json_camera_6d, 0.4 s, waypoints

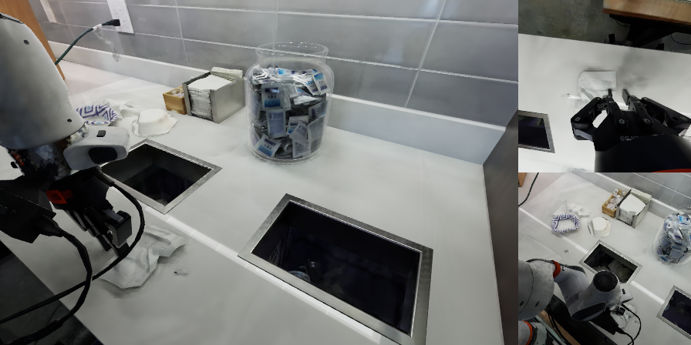R -250 127 440, 8 82 57, -90 -18 39, 30. Camera 381, -1 -79 -61
{"arm": {"position": [-0.250, 0.127, 0.440], "rotation": [-0.425, 0.544, -0.724, -0.902, -0.183, 0.392], "gripper": 0.030}}

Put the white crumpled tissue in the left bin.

{"arm": {"position": [-0.246, 0.131, 0.446], "rotation": [-0.433, 0.548, -0.716, -0.897, -0.189, 0.399], "gripper": 0.000}}
